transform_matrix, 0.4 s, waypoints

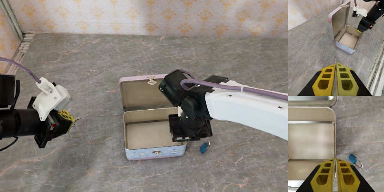R 267 -96 62, 20 3 -98, 16 -99 0, 2. L 232 195 170, 51 -60 -62, -76 -65 0, 0. Camera -98 -19 697, 62 6 -78, 7 -100 -2
right matrix: 0.966 0.159 0.205 0.267 0.156 -0.987 0.029 -0.096 0.207 0.004 -0.978 0.062; gripper: 0.002
left matrix: 0.405 -0.761 0.506 0.232 -0.472 -0.648 -0.598 0.195 0.783 0.003 -0.622 0.170; gripper: 0.000

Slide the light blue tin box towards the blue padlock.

right matrix: 0.963 0.179 0.204 0.274 0.176 -0.984 0.032 -0.096 0.206 0.005 -0.979 0.061; gripper: 0.000
left matrix: 0.404 -0.761 0.507 0.232 -0.472 -0.648 -0.598 0.195 0.784 0.002 -0.621 0.170
